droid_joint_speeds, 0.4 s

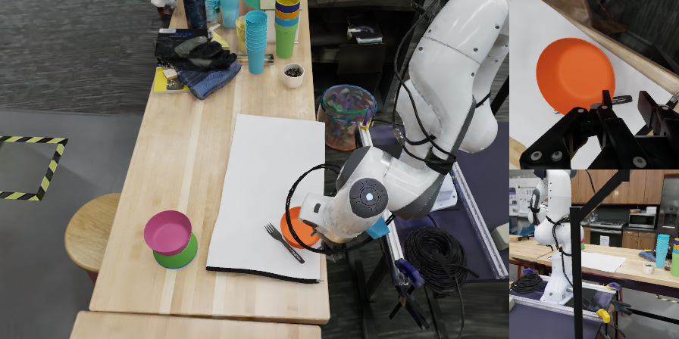R joints 40 -9 2 -150 -21 133 38, 324 230 97, 9 -26 -96, -32 91 -28, 36. Camera 515 693 1012, -4 -60 -80, -100 7 0

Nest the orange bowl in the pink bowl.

[-0.03, 0.20, -0.08, -0.08, -0.16, 0.27, 0.09, 0.59]
